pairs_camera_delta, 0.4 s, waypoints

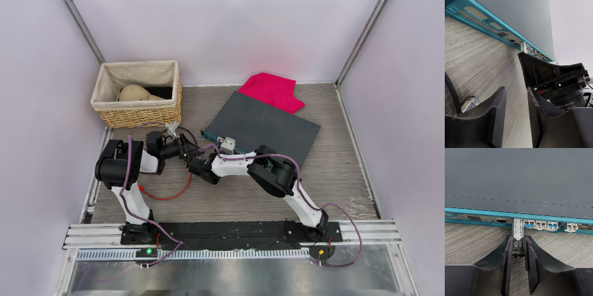R 39 24 1037, 44 -59 68, 89 35 -28, 13. L -92 9 1017, 88 -29 38, 33 -21 -92, 25. Camera 951, -3 -50 -87

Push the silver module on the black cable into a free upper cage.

R: position x=-1 y=-5 z=+3 rotation rx=-2.9 ry=+0.0 rz=+4.4 grip=-13 | L: rotation rx=+0.1 ry=+0.0 rz=+0.0 grip=+1
